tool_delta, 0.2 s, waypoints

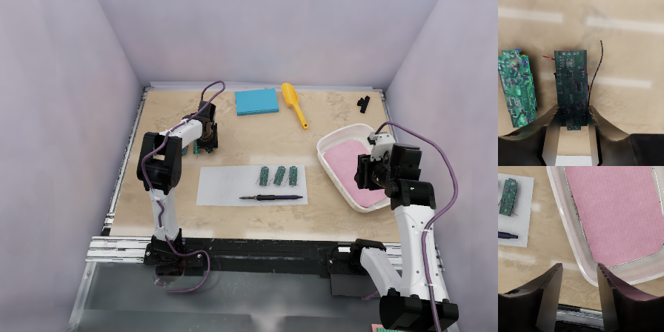R 339 765 376, -10 72 69, 99 0 14, 39. L -182 956 607, -3 92 40, 100 1 5, 28. Camera 977, -2 88 48, 100 2 0

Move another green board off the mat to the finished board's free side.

R500500500500500500501 L502500497500501499485
